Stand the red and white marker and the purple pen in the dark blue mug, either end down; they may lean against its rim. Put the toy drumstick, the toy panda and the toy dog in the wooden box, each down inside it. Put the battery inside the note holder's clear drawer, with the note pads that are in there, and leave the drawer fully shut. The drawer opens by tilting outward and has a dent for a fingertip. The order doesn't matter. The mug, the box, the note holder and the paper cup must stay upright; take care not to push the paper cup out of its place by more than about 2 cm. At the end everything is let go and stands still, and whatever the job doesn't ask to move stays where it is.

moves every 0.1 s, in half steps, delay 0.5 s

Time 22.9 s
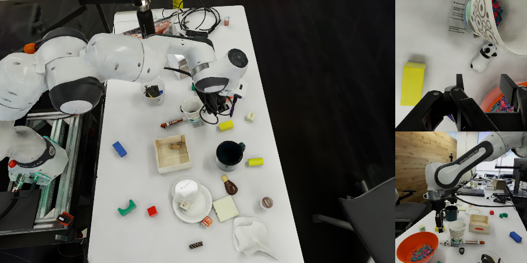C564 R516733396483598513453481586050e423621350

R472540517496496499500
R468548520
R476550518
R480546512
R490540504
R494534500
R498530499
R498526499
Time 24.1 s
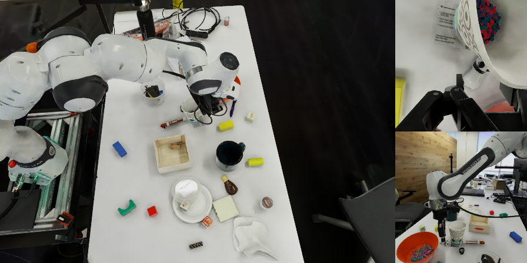C564 R510743400483598511451482585050e423622352

R500520500
R500514500
R503510499
R503506499
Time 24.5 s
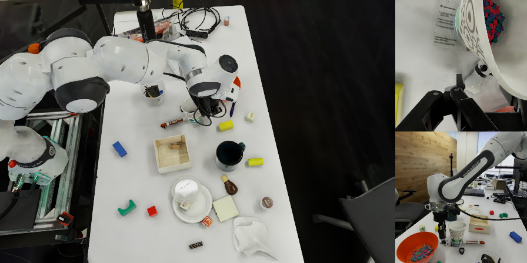C564 R509746400483598511451482585050e424623353

R503506499
R503506499
R501506498
R499506497
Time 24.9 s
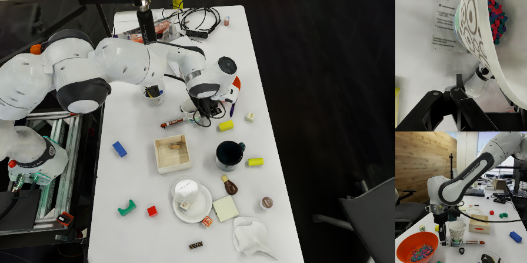C564 R509748401483598511451482585050e424624353

R499504497
hold
hold
hold
R500498500500498500460
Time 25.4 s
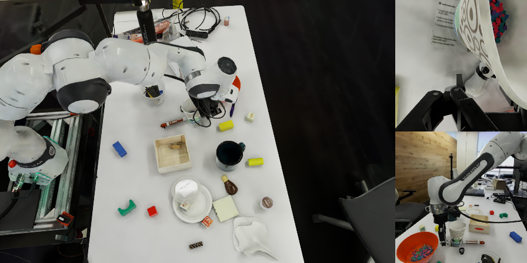C564 R509749401483598511451482585050e424624353

R500498500500498500460
R500498500500498500460
R500498500500498500463
R500500500500498500473
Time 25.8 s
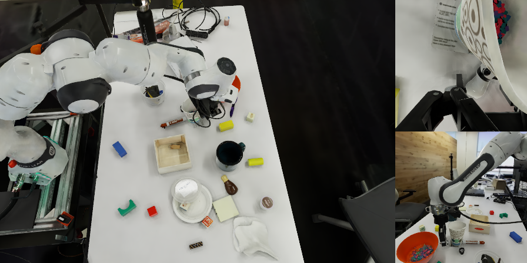C564 R509749401484598511451482586050e424624353

R500500500500498500476
R500500500500498500476
R500500500500500500476
hold
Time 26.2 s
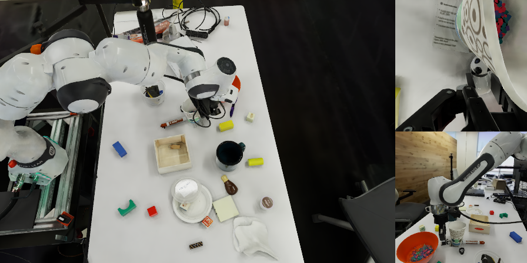C564 R509749401484598511451482585025e424624353

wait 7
R505490493
R511482487
R516474483
R518466481
R520456478
R521448474
R526436467
R531426461
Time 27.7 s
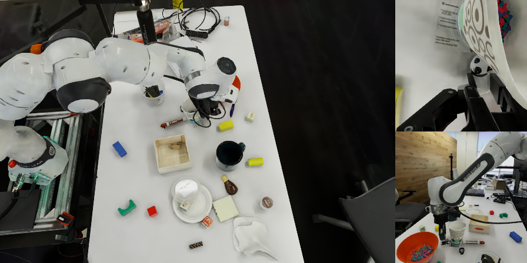C564 R510749400484598510451483586025e424624353

R528420451503502503490
R522416444503508503490
R499424437503514503490
R478430435505518504490
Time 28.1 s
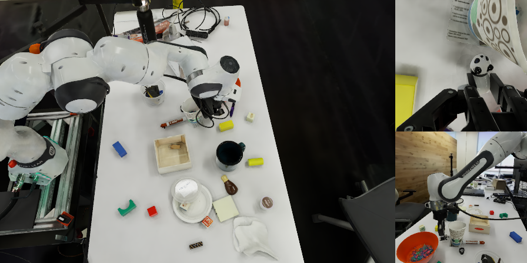C564 R514743396486598510451484586025e424623352

R453442434505522504490
R432448434505524504490
R420454436506526502490
R414458440506528500490
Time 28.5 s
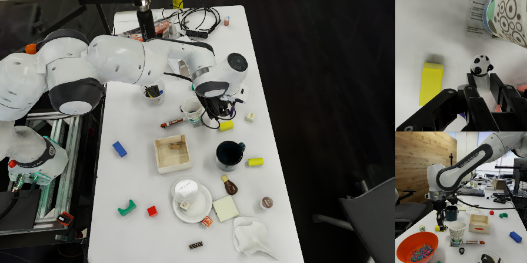C564 R520733388487599510453485587025e422619348

R410462440504528500490
R408466440504528500490
R407470442505528498490
R406472443505528498490
